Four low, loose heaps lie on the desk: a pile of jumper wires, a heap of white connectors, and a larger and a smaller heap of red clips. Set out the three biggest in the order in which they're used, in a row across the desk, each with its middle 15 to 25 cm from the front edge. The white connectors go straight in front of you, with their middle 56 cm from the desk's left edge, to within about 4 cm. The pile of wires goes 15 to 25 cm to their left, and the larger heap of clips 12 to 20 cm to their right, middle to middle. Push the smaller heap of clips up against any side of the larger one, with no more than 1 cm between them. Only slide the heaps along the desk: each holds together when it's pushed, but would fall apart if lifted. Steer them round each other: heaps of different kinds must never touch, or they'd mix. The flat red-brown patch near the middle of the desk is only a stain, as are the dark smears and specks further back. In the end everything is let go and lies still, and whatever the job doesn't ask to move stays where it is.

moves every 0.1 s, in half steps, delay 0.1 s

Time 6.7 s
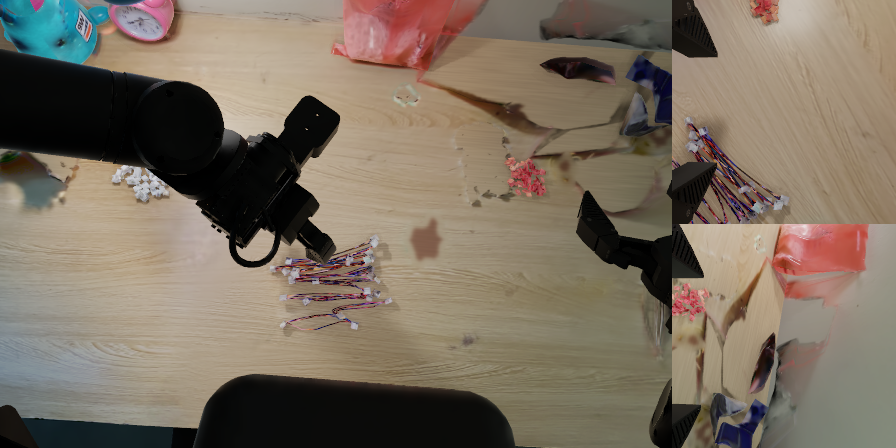C579 R592684297485560579598502517108e574669173 L489704283501600500579499439094e413597281

L631524478502528500500
L615524479500524500500
L601522484500520500500
L573520490500514500500e566546501
L554518494500512500500e540552499
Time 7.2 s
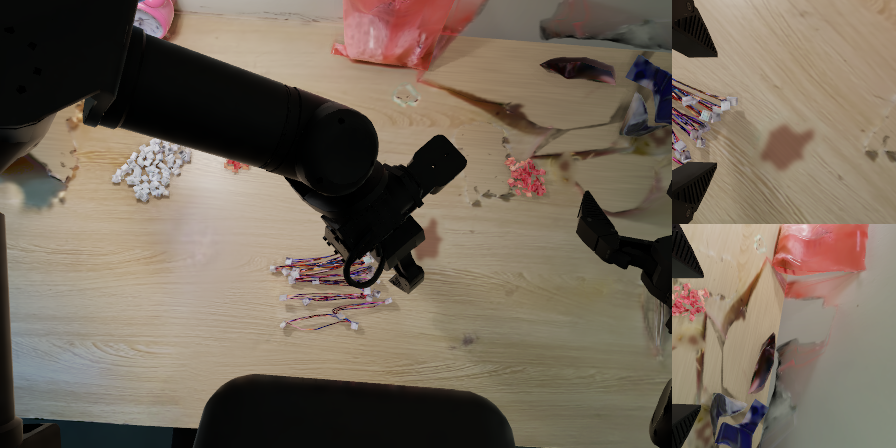C579 R592684297485560579598502517108e574669173 L518710277500600500564500423094e443602287

L528512496
L512502497
hold
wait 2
L498514504500504500500
L498526504500508500500
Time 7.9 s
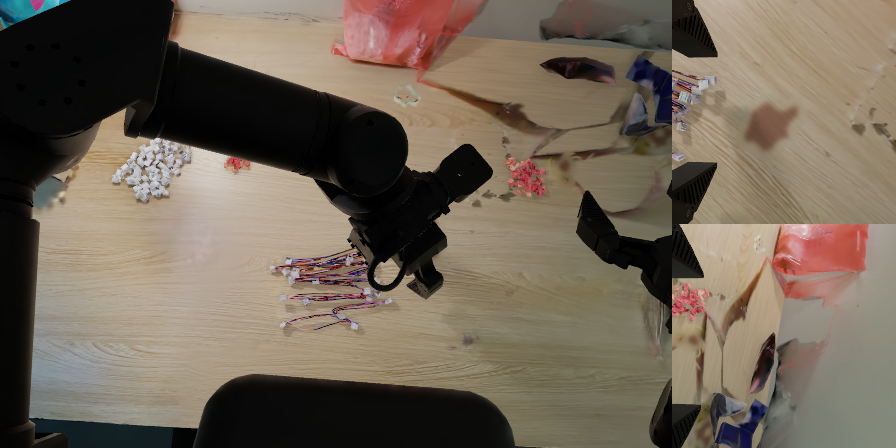C579 R592684297485560579598502517108e574669173 L523712277500600500560500420094e448608287

L496532500500506500500e496540498
L494530498e492546497
L493522492
L491512491
L483504489500502500500
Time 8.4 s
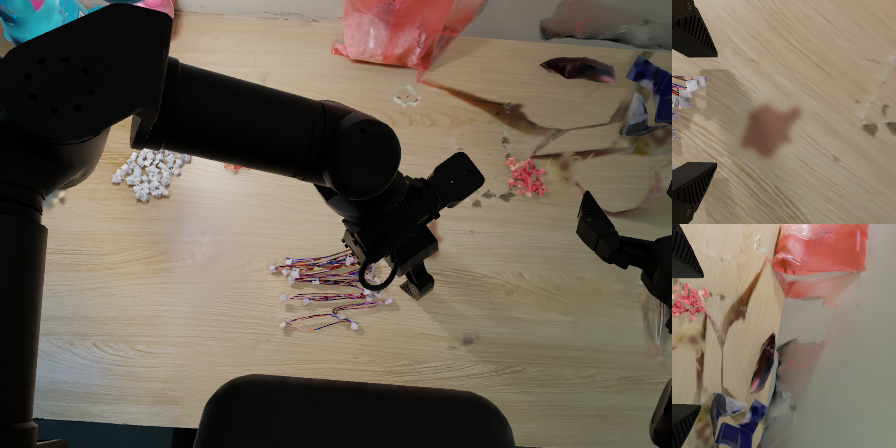C579 R592684297485560579598502517108e574669173 L522718277500600500558500418094e446615287

L475502484e468526498
L465502487500504500500e458528497
L463502483
L453498484500506500500
L443500482500506500500
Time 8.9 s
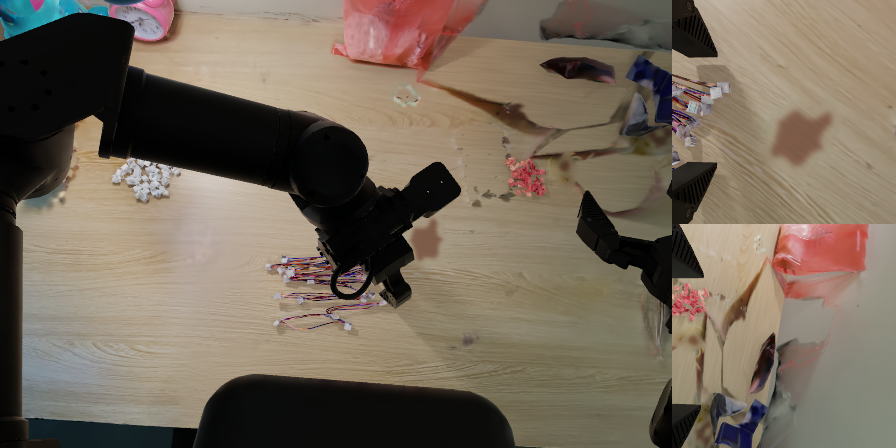C579 R592684297485560579598502517108e574669173 L514719274501600500556500417094e437618286

L432500479500508500500
L428500475500508500500
L426500473498508502500
L426500475498508502500
L427500483500508500500
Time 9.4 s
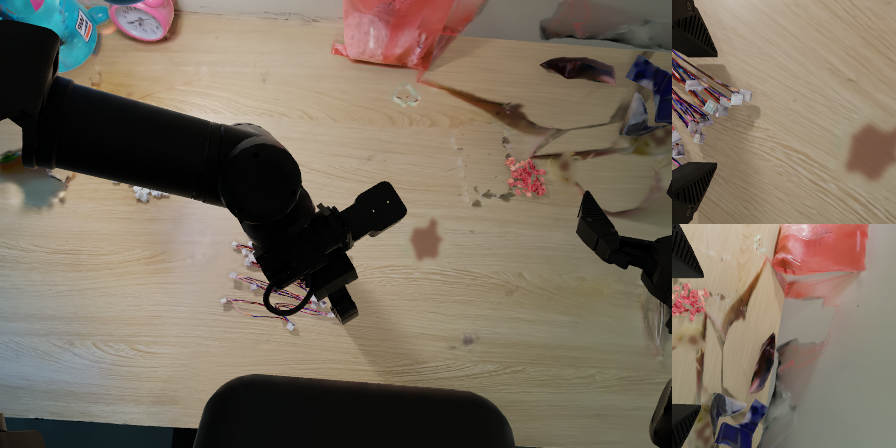C579 R592684297485560579598502517108e574669173 L497719269500600500550500414094e422617284

L425500486500508500500
L425500488500508500500
L427500489500510500500
L435500491498508502500
L441500490498506502500
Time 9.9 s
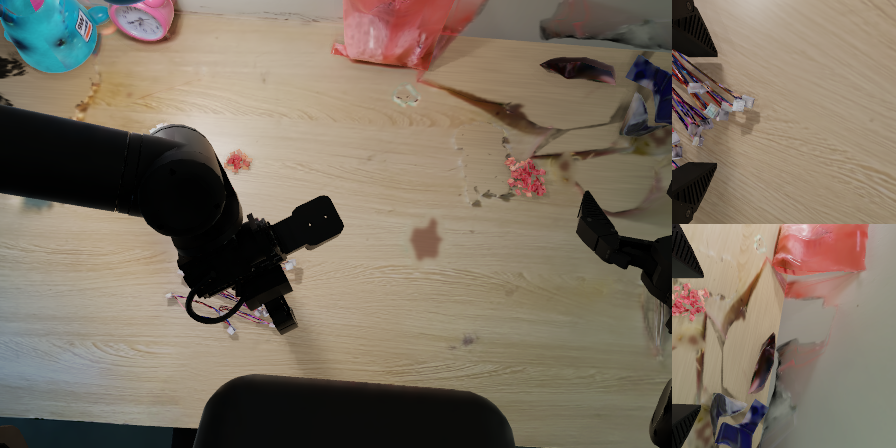C579 R592684297485560579598502517108e574669173 L479719267501600500544500410095e406615278

L449500494500506500500
L453500493500506500500
L465500495
L471500494500504500500
L480500496
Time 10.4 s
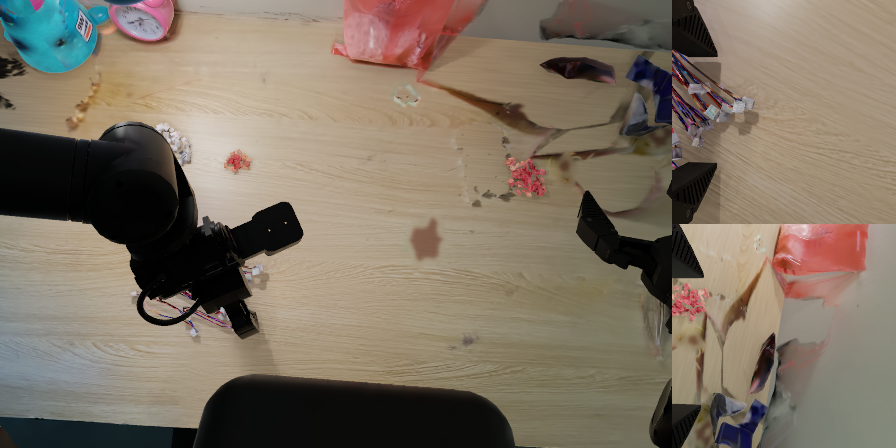C579 R592684297485560579598502517108e574669173 L468719266501600500540500408095e397614273

L484500495
L492500497
L496500498
hold
hold
